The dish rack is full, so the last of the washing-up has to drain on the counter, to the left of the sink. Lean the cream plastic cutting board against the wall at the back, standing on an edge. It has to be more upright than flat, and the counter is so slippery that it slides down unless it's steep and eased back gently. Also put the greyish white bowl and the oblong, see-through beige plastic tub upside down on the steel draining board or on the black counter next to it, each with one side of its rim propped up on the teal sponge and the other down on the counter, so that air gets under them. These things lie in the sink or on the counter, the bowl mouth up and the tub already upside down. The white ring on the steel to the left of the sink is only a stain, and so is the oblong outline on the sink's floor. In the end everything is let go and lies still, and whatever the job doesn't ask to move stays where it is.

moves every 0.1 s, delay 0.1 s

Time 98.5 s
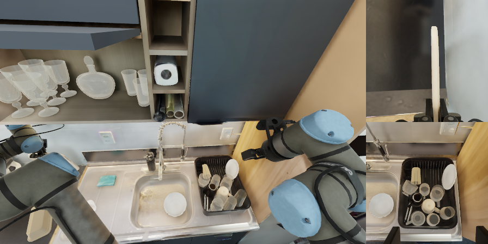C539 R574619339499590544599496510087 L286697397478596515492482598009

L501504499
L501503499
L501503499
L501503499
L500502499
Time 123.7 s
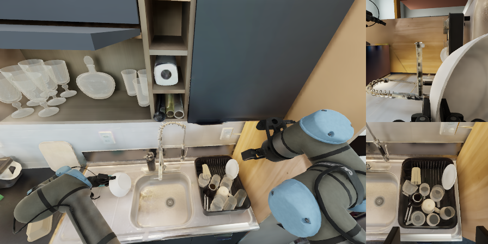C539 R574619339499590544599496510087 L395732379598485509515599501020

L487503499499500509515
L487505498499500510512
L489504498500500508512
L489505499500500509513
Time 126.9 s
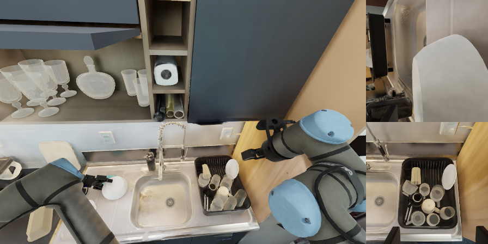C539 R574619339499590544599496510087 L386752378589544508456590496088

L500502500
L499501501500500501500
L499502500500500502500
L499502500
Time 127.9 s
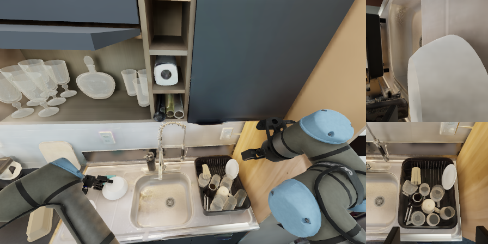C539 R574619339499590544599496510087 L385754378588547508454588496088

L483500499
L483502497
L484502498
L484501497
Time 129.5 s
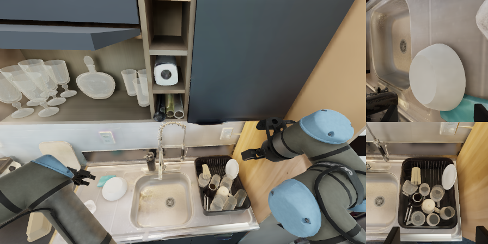C539 R574619339499590544599496510087 L360731373572569506431572494088

L481466492499499512500
L491485496500499505500
L500502499
L500502499
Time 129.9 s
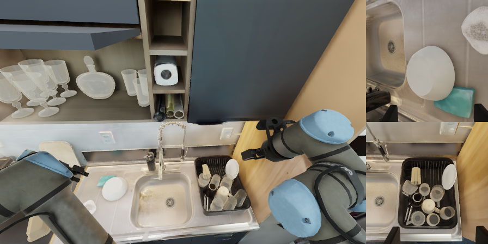C539 R574619339499590544599496510087 L354720370561579506422562493088

L500502498
L499502499
hold
hold
hold
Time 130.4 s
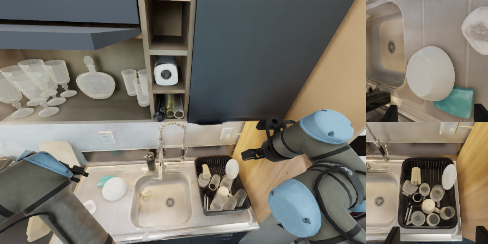C539 R574619339499590544599496510087 L354721370562578506422562493088

hold
L496502498499500502500
L484510492498498505500
L466520482497496510500
L449530472496493514500
L436536463495490518500
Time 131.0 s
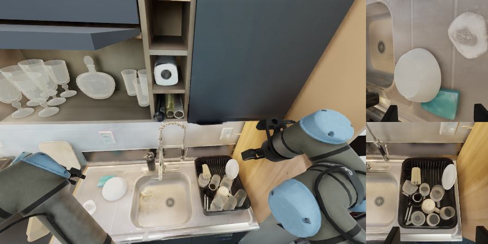C539 R574619339499590544599496510087 L346725366555583506417555489088

L427538456494487521500
L422536450493485522500
L422532446493484523500
L426526443493484522500
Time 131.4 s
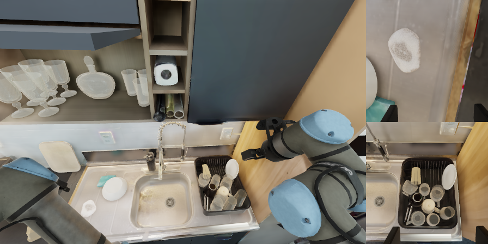C539 R574619339499590544599496510087 L320738351531595506409531472088

L434520444493484521500
L445514450494486517500
L459509460496488514500
L475505474498493508500
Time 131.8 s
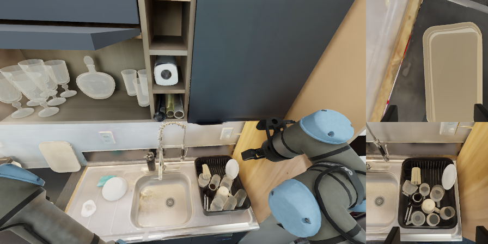C539 R574619339499590544599496510087 L297744332506600501412506454088

L490502488499496504500
L498500497
hold
hold
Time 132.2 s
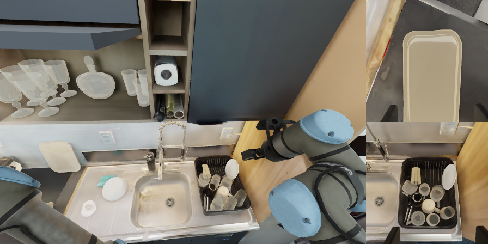C539 R574619339499590544599496510087 L293745327500600500414500449088

hold
L501505500500501500500
L500510501
L500514501500502500500
L501513501499502500500
L500511501
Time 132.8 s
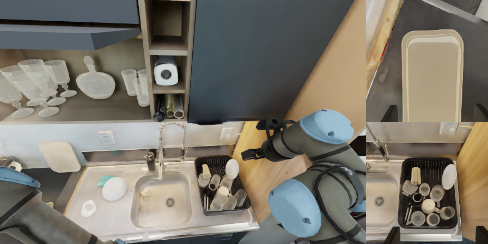C539 R574619339499590544599496510087 L293748327500600500413500450088

L500508501500502500500
L500508500
L500508500
L500509499
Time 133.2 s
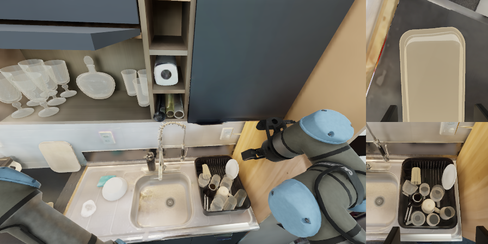C539 R574619339499590544599496510087 L293751327500600500412500452088

L500508500
L500507500
L499507500
L499506500
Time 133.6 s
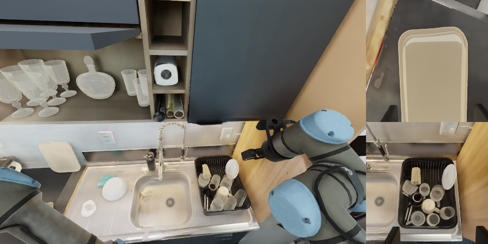C539 R574619339499590544599496510087 L293753327500600500412500452088

L499505500
L499504500
L500504500
L500504500
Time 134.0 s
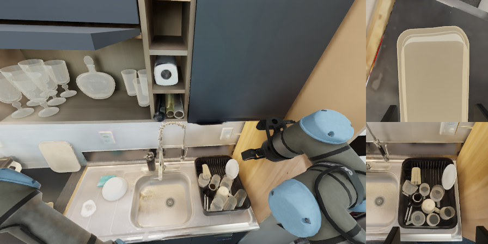C539 R574619339499590544599496510087 L293755327500600500412500452088

L500504500
L500504500
L500504500
L500504500
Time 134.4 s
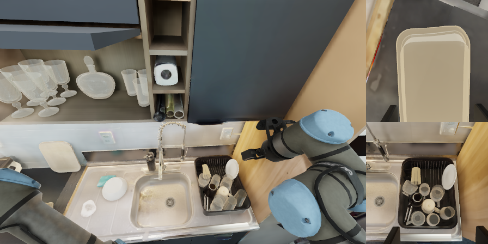C539 R574619339499590544599496510087 L293756327500600500412500452088

L499504500
L499504500
L499504500
L500503500
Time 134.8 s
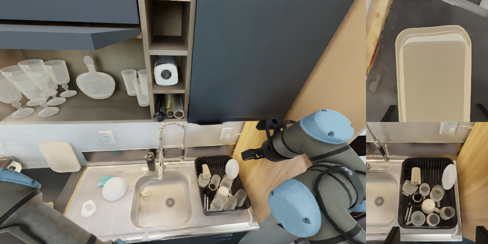C539 R574619339499590544599496510087 L293757327500600500412500452088

L500503500
L500503500
L500503500500500500460
L500502500500500500460
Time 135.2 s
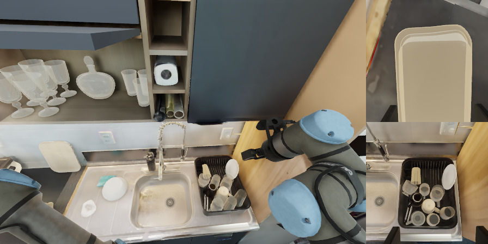C539 R574619339499590544599496510087 L293758327500600500412500452088

L500501500500500500460
L500501500500500500460
L500501500500500500460
L500501500500500500460
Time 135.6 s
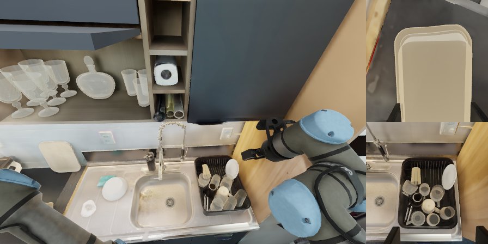C539 R574619339499590544599496510087 L293758327500600500412500452077

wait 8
L503489503
L506478506
L510459511
L511450514
L508463510
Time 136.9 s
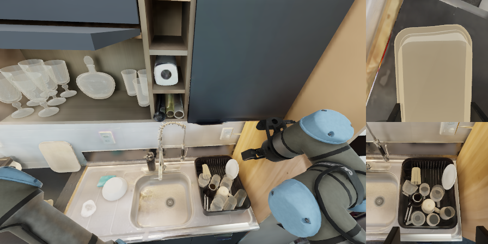C539 R574619339499590544599496510087 L295752329500600500412500452077

L504484505
hold
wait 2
L512502518500503498490
L543508562502512494490
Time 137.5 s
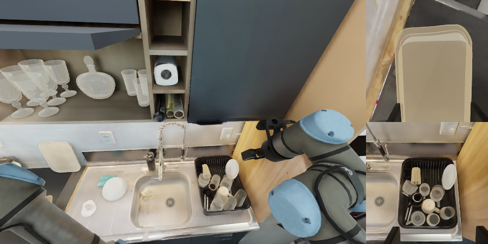C539 R574619339499590544599496510087 L296743331500600500412500452077

L586515611504523490490
L570513588503519492490
L587513589503521491490
L592512581502520491490
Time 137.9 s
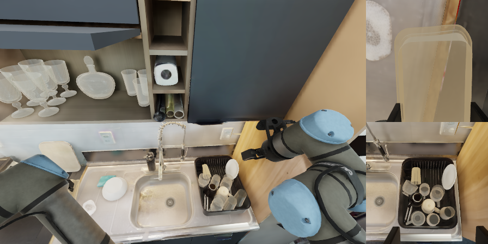C539 R574619339499590544599496510087 L320747361510599502404510472077

L583510572502518492490
L551507539500510495490
L517502512500503498490
L514502510
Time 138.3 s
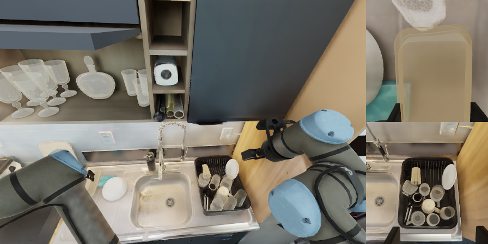C539 R574619339499590544599496510087 L344750383519598501402519490077

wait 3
L499500500
L499502500
L499503500
L500504500
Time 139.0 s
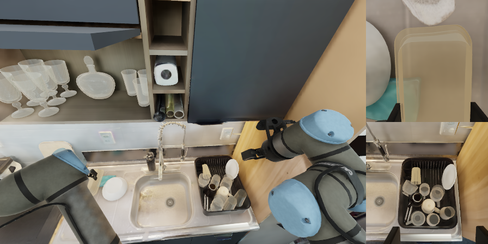C539 R574619339499590544599496510087 L346751384519598501402519491077

L500504500
L500504500
L500505500
L500504500
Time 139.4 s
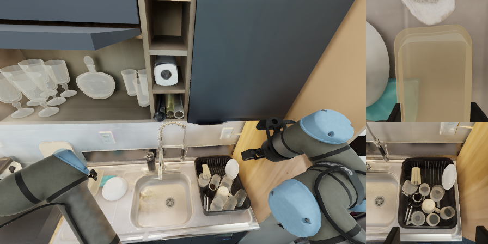C539 R574619339499590544599496510087 L346752384519598501402519491077

L500504500
L500504500
L500504500
L500504500
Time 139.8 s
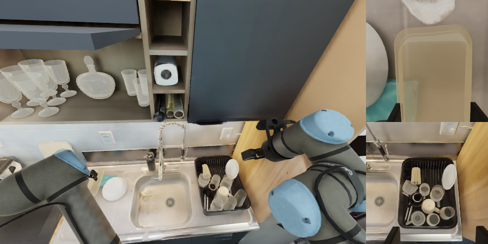C539 R574619339499590544599496510087 L346753384519598502402519491077

L500504500
L500504500
L500503500
hold
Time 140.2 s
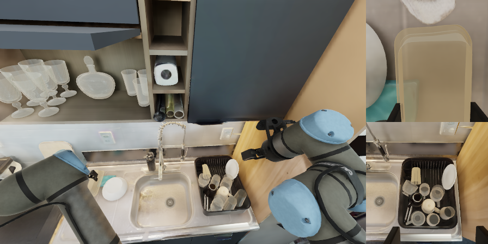C539 R574619339499590544599496510087 L346754384519598502402519491077

hold
hold
hold
hold
L500500500500500500514
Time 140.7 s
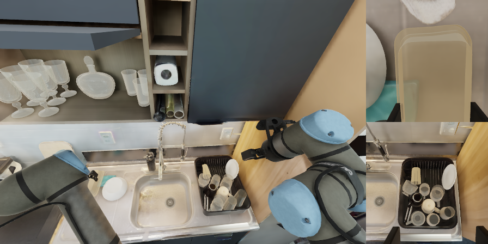C539 R574619339499590544599496510087 L346754384519598501402519491077

L500500500500500500511
L500500500500500500511
L500500500500500500510
hold
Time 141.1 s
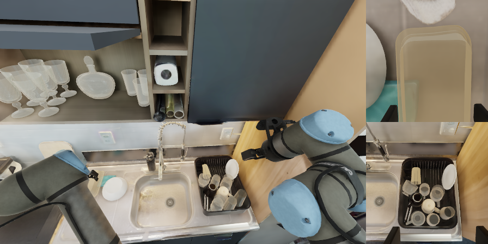C539 R574619339499590544599496510087 L346754384519598501402519491088

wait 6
L498493500
L497487500
L495469498501500500500
L494457498502500501500
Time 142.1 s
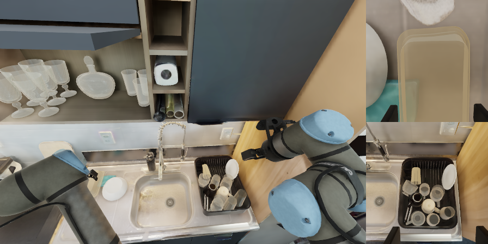C539 R574619339499590544599496510087 L345752384519598501402520491087

L497447492506500501500
L502447488509500501500
L505446484512501501500
L506446485512501501500
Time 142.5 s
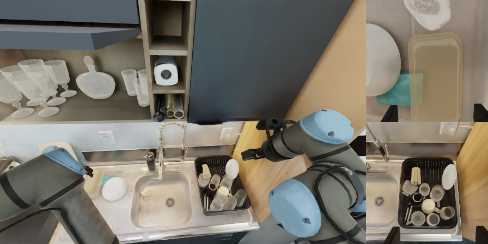C539 R574619339499590544599496510087 L345734381518598509402519492087

L506447484513500501500
L506446484513500501500
L504465489508500501500
L502484495503500501500
